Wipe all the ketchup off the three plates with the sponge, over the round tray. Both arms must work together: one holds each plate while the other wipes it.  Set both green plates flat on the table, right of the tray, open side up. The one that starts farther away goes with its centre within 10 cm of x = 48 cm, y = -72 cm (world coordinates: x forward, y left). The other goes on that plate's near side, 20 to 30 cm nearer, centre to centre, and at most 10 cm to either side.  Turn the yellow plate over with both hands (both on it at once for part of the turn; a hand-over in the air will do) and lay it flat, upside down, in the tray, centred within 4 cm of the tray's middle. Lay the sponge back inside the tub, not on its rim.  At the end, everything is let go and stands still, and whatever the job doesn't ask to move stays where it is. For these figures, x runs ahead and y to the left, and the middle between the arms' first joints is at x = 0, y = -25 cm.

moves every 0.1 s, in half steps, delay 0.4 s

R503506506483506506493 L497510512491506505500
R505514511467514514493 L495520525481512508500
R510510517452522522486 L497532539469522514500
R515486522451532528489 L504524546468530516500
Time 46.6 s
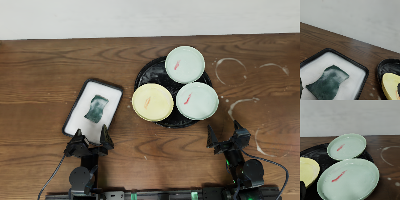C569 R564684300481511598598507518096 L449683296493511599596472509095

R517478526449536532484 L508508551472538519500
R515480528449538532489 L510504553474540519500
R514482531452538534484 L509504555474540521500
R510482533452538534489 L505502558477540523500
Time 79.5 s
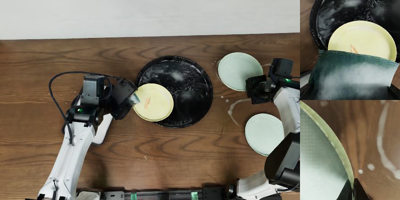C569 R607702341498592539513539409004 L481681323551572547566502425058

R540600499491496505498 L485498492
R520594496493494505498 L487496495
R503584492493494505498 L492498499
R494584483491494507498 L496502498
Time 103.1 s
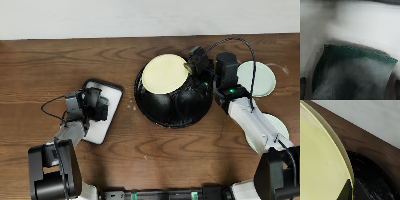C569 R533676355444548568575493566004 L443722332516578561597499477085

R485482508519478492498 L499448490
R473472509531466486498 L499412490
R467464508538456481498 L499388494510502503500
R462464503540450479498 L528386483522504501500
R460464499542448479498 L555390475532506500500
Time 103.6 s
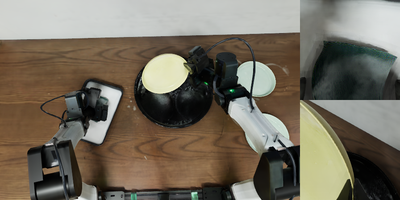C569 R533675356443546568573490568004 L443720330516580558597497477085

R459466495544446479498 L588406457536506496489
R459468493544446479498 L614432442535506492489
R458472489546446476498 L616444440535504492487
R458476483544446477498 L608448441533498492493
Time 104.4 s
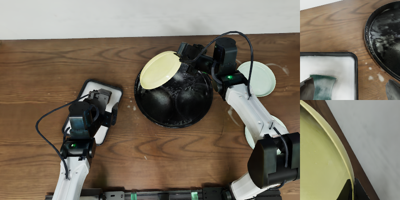C569 R522664360424534555536451579004 L464682321524553581595506468070

R486500482510482497498 L546490529516480500500
R488504483502488500498 L522520566502480504500
R490504485500490500498 L501528558495482507500
R490504487498492500498 L500516530497490504500
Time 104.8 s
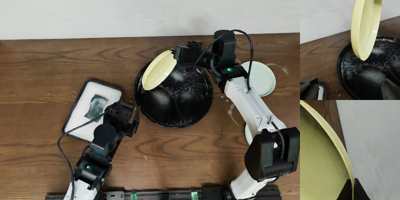C569 R518661360417532546515434574004 L486666313534528590592508463063

R491504489498492500498 L493496513502492500500
R493502493 L493498511502492500500
R496500497 L493502509500492500500
L493504509500492500500
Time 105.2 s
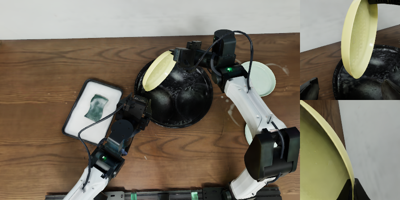C569 R518661359416532544512432572004 L492667319530525592594510467063

L495504507498494500500
L497504504
hold
hold
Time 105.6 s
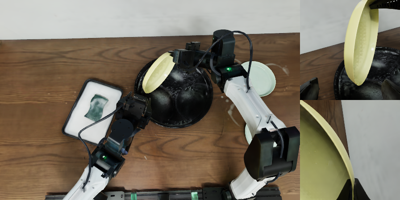C569 R517661357415532541510432573004 L492666320528524593594511469063

L500504500
L500504500
hold
hold
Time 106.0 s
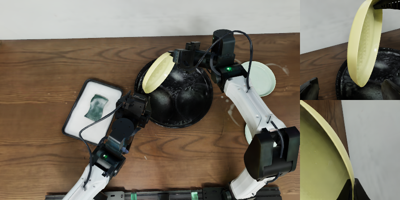C569 R517661357414532541510432573004 L491666321526524593595510471063

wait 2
L506508519
L515514539
L521520554
L523520558
L524516562500506498500
L526516561500508500500
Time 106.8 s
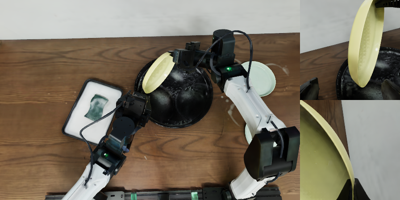C569 R517661357414532541510432573004 L491668323525525594595510472063

L527514553500508500500
L526512545500508500500
L519506526502508500500
L513500510502506500500
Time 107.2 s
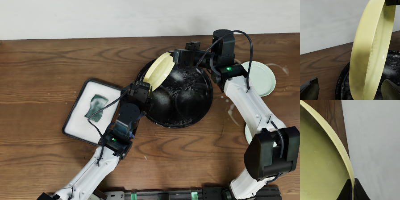C569 R517661357414532541510432573004 L494671334523525594596510474063

L510498501502506502500
L510498499502506502500
L510500499502506502500
L510500499502506502500
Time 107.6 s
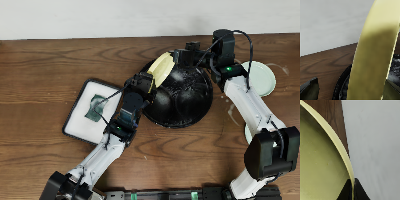C569 R517661357414532541510432573004 L496674341524526594596509473063

L508502499
L506502497
L504502498
hold
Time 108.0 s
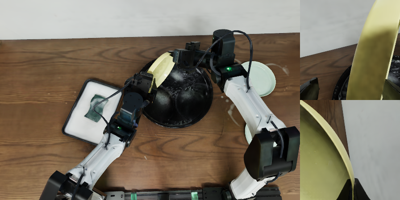C569 R517661357414532541510432573004 L496673341525525594596509472063

hold
hold
hold
L500504498498500500460
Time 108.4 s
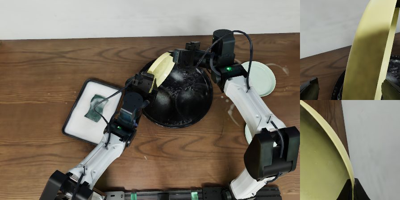C569 R517661357414532541510432573004 L497673341526525593595510471063

L500504498498500500460
L500504498498500500460
L500502500498500500476
L496502500500498500487
L496502500500498500487
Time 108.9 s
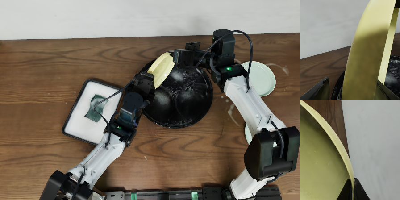C569 R517661357414532541510432573004 L497673341526525593595510470024

L496502500500498500487
R503500496505500505498 L496500500505498505490
R507500493509500511498 L498500498509498511490
R513506488512502515498 L500502496512498517490
R518514482510502515498 L499508494512500519490
R518510480508502513498 L503506494512500515490
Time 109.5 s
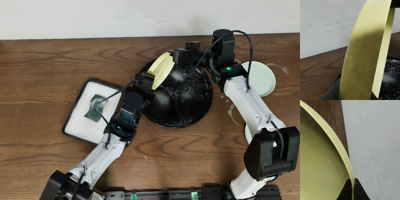C569 R517661358414531541510432572004 L498673341528524593595510469015

R520504480507502511498 L507500493512500513490
R518500480505502505536 L507498493507500509490
R514500482500502502536 L505498493505500505490
R512496484500502500521 L503498496
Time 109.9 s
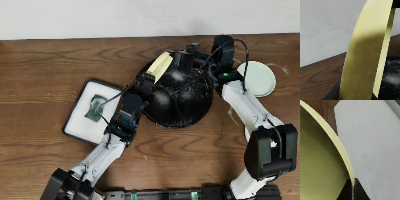C569 R516661358412520542516427567004 L496672342524520595594520472014

R512492484 L503500496
R512492484 L503500496
R511490489 L503500496
R530490484 L503504496
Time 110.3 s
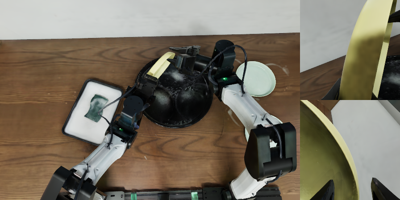C569 R517662357411516543518427566038 L497672341524518595593525472014

R547494476 L502504496
R570494463498502502500
R579494450497504504500
R577506434485518512500 L506498503505504511490
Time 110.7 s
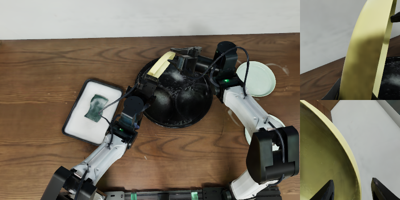C569 R518661355411516543519426565038 L497672341524517596593525473014

R569516423474530521500 L515496504511508523490
R561526422461542531500 L527498509515514541490
R565534434452552536500 L538500512520520552490
R568540444448558538500 L544498515525524559490
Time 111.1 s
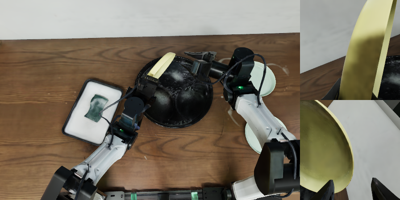C569 R531660349414515548524428565038 L497672341524517596593526473014

R572542447448562538500 L550492516528526563490
R574540449448564538500 L558494515530528565490
R576542449448566538500 L562490515532530565490
R578540448452566538500 L564500514532530567490
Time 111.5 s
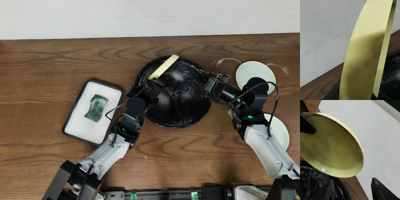C569 R540662333422512562545442568038 L500674342526515596584545470014

R580540448454568538500 L564506512532530567490
R578538448456566536500 L566514512532530565490
R577536451458564533500 L566520510534530564490
R557524475473548523500 L568528510534530564490
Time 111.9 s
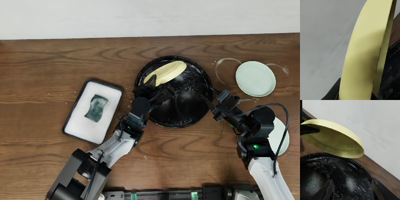C569 R550668321441518578573471562038 L507677343532513594561573469014

R538514497488530514500 L569536508532530565490
R523516507491518505500 L561538509529528557490
R515520506492510501500 L553536508526524547490
R511516505492508501500 L539532509519518528490
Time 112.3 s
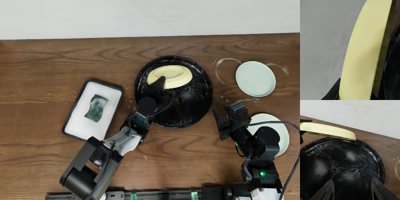C569 R560672310462529588591496541038 L515683344540513591529592474014

R508516503494504499500 L529528511514512514490
R506514503494504499500 L524528511507508505490
R504512503 L520528512504508502490
R502510502 L519510510504506498490
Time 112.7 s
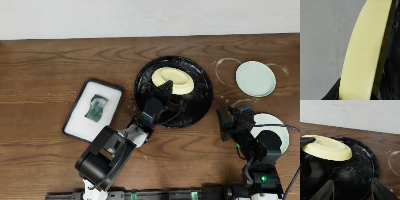C569 R563672310468529590594501533038 L522693345546516588498599483014

R498504502 L517496508503506496490
R498502500 L517484508503506496490
L517486508503506496490
L517486508503506496490
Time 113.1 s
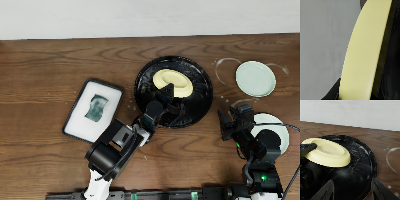C569 R564673310470532590595502531038 L524701345547516587492599486014

L517486508503506496490
L513488505502506496490
L508492501
L504498502
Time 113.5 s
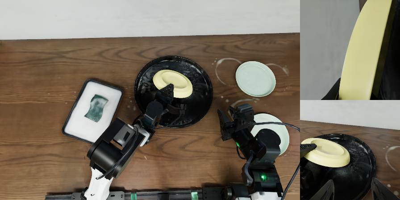C569 R564674310471532590595502530038 L524701345547516587492599487014

hold
hold
hold
hold
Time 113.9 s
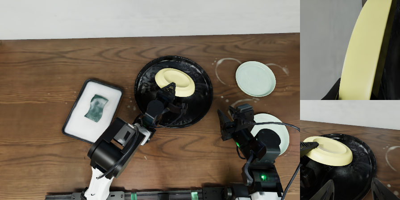C569 R564674310471532590595502530038 L526700346549514586493599488014

hold
hold
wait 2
L498498500500498500514
L498496500500498502507
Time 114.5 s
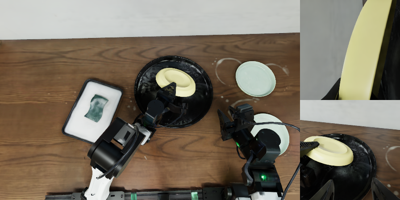C569 R564674310471532590595502530038 L526700346550514586494599488014

L493506493493498505510
L488514485487498510500
L485514480485498510509
L483504476485498508507
L483502472485500508509
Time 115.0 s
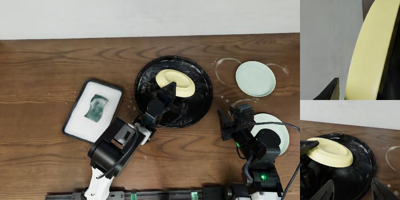C569 R564674310471532590595502530038 L526701346550515585493599487023

L483504472485500508507
L485508472485500508510
L485512474485500510507
L487510475483500510509
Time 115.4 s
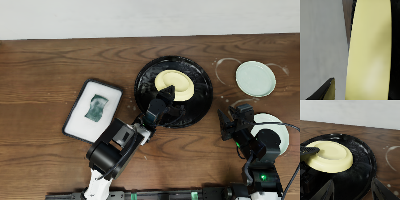C569 R564674310471532590595502530038 L525708344548529583485596474033

L489506477483500508506
L494498483487500508509
L499488490489500505506
L503480496
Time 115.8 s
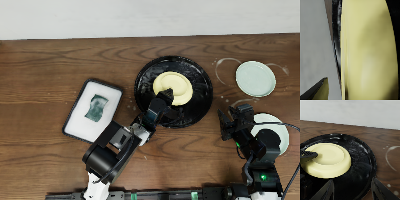C569 R564674310471532590595502530038 L523714341545543578479590463046

L503482494
L498482484500502498500
L493484477496502500500
L486484465494502503500
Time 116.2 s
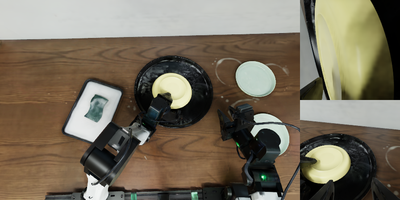C569 R564674310471532590595502530038 L520720338540556572472583451055

L483484460492502503500
L480484454493502505500
L480482452492502503500
L480472448494504503500
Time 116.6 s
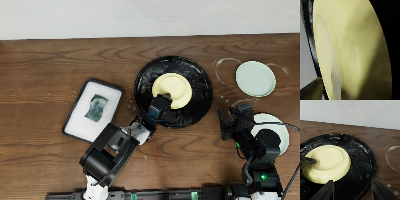C569 R564674310471532590595502530038 L520720337540558571472582450055

L477462446
L477434442498504500500
L474412439496504500500
L476386438
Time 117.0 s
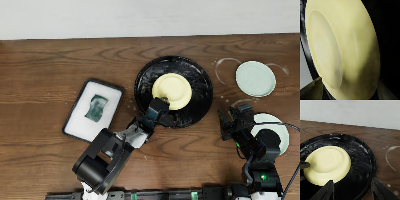C569 R564674310471532590595502530038 L516719332537563568469578445055

L477374440505502495500
L481380446505502495500
L483386456505502495500
L493418479507502495500
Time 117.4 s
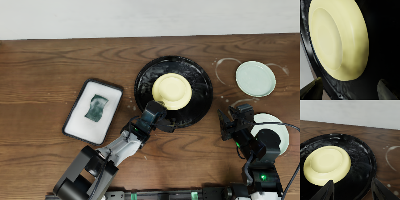C569 R564674310471532590595502530038 L511710324536567565467574441055

L501446492509502495500
L503478494506502497500
L501488492
L501488492
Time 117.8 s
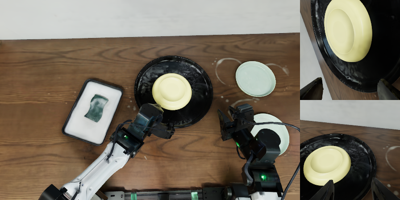C569 R564674310471532590595502530038 L507693315536568564467573441055

L501488494
L501488494
L500494496
hold
hold
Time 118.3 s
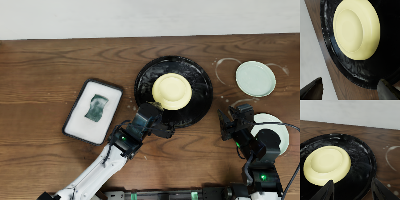C569 R564674310471532590595502530038 L508689315538566565468575442055

L498504498
L498504498
L498502498
L498504498
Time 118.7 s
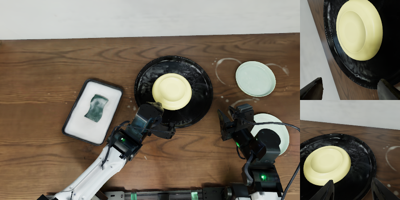C569 R564674310471532590595502530038 L508688315539565566468576444055

L498504498
L498504498
L498504498
L498504498
L498504498
L498504498
L498504498
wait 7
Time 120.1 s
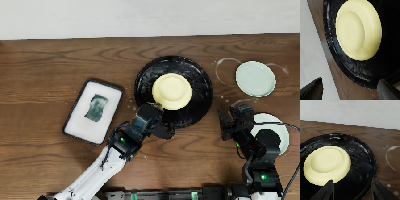C569 R564674310471532590595502530038 L508688314539565566468576444055

hold
hold
hold
hold
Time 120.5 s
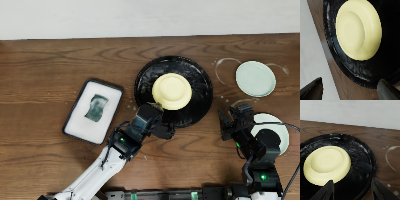C569 R564674310471532590595502530038 L508688314539565566468576444055

hold
hold
hold
hold
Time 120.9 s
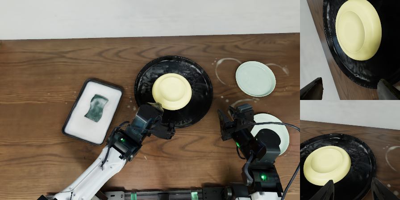C569 R564674310471532590595502530038 L508688314539565566468576444055

done
